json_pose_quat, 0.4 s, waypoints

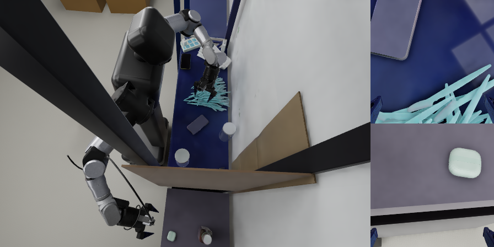R 79 -676 43, 70 -14 -70, -10 -99 11, 103. L 292 98 113, -25 -48 -84, -86 50 -4, 100. Camera 235 -549 1176, -3 39 -92, 100 8 0
{"right": {"position": [0.079, -0.676, 0.043], "rotation": [0.067, 0.923, -0.024, 0.379], "gripper": 0.103}, "left": {"position": [0.292, 0.098, 0.113], "rotation": [0.236, 0.475, -0.833, 0.156], "gripper": 0.100}}

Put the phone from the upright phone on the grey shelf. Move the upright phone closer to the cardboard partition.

{"right": {"position": [0.018, -0.557, 0.017], "rotation": [0.149, 0.909, 0.146, 0.361]}, "left": {"position": [0.263, 0.248, 0.109], "rotation": [0.224, 0.576, -0.769, 0.163], "gripper": 0.101}}
